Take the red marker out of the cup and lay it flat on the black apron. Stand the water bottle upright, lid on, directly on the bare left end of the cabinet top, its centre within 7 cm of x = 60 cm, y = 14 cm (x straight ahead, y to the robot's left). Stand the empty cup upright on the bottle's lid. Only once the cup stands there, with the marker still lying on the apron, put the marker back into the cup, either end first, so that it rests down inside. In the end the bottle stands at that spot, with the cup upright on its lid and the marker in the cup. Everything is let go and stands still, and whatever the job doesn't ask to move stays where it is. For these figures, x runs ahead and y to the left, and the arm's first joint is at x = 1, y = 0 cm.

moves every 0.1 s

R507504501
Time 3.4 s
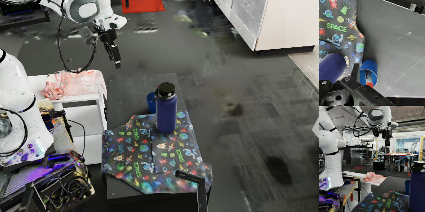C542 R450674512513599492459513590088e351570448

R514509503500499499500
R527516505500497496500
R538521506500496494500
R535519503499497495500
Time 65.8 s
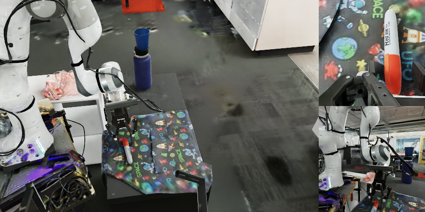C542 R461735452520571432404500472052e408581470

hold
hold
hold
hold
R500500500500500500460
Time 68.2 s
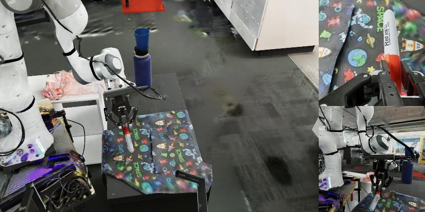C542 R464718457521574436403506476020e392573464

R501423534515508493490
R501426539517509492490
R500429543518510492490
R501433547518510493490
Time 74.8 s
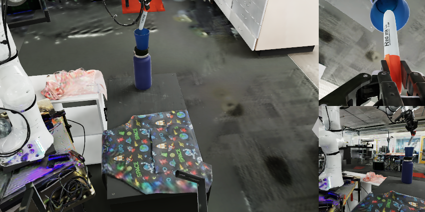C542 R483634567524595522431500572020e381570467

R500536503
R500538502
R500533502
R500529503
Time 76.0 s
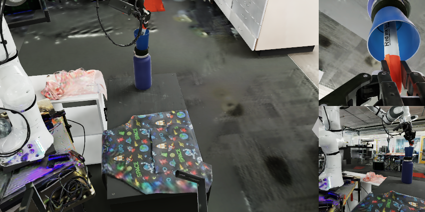C542 R480653565523595522431500572020e381570467

R504507506
R504506506
R505505506
R505503506
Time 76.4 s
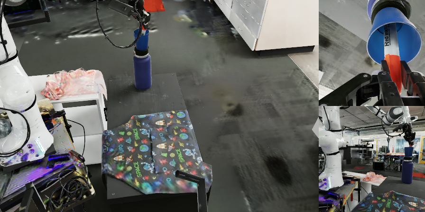C542 R480655565523595522431500572020e381570467

R505502507
R505501507
R505501507
R504502506
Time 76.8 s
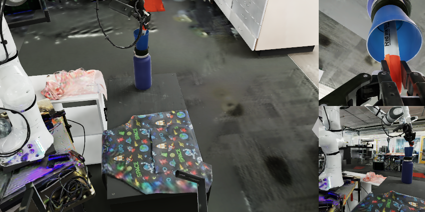C542 R481655566524594523431500572020e382570468

R503502505
R502501503
R501500502
R500498502
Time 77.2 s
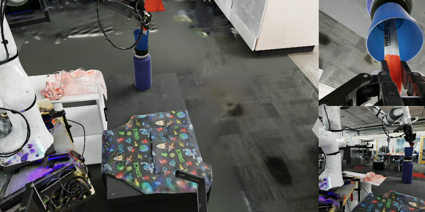C542 R481656567524594524431500572020e382571468

R500498501
R501498501
R501498500
R502498500
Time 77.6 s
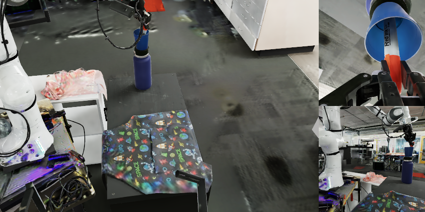C542 R481655567524594524430500572020e382571468

hold
hold
hold
hold
hold
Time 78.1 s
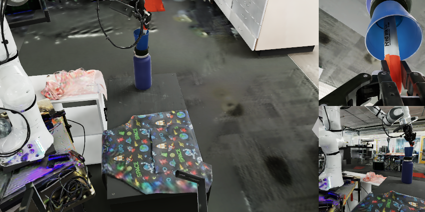C542 R481655567525594524430500572020e382571468

R500501499500500500540
R500501499500500500540
R500501499500500500540
R500500499500500500540
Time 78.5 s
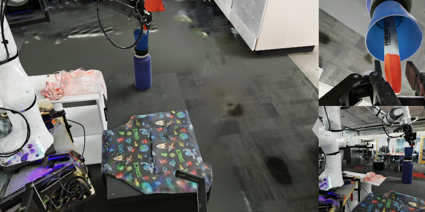C542 R481655567525594524430500572042e382571468

R500500499500500500540
R500500499500500500540
R500500499500500500533
R500500499500500500524
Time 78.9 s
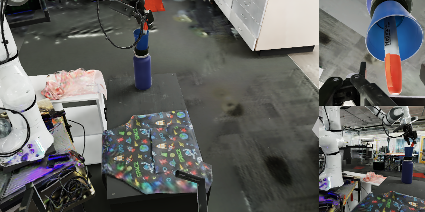C542 R482655567525594524430500572076e382571468

R499500499500500500516
R499500499500500500507
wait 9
R498496499
R498493498
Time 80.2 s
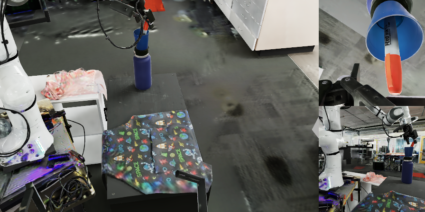C542 R482655567525594524430500572088e382571468

R495482496
R493472493
R491461491
R490454491
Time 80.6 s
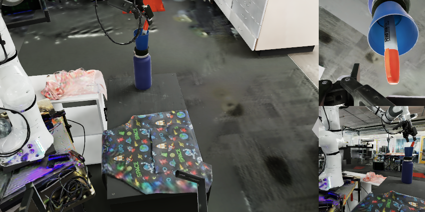C542 R480648565526594523431501572088e379570466

R490457492
R491464494
R494478497
R497489500
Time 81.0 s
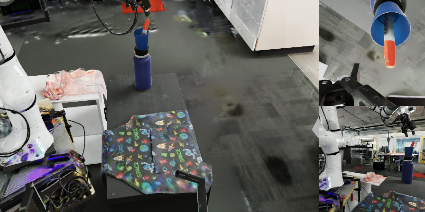C542 R478638563527594523431502572088e375569463

R499496502
R500499503
R500499503
R500499503
R500498504
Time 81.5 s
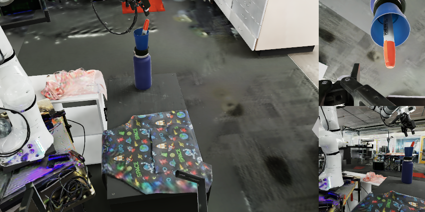C542 R478637562526594523431501572088e375569463

R500499504
R501499503
R501501502
R501501501
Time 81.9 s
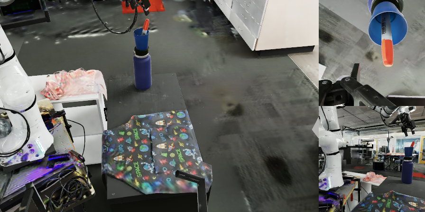C542 R477637563525594524431500572088e375569463

hold
hold
hold
hold
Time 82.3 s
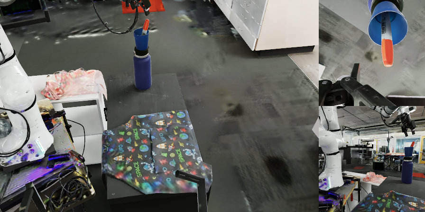C542 R478637563525594524430500572088e376569463

hold
hold
hold
hold
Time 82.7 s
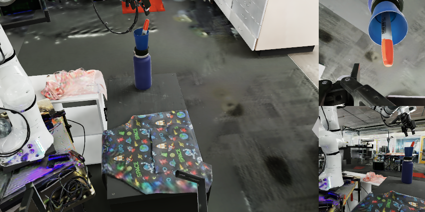C542 R478637563525594524430500572088e376569463

hold
hold
hold
hold
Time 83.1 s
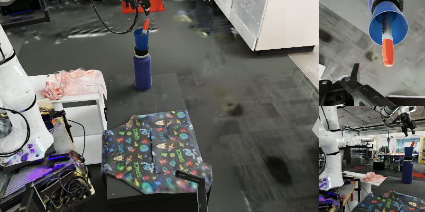C542 R478637563525594524430500572088e376569463

hold
hold
hold
hold
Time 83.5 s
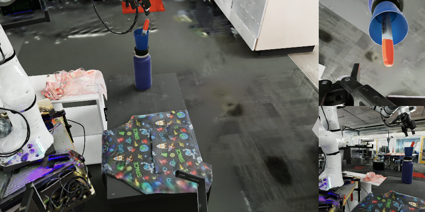C542 R478637563525594524430500572088e376569463

done
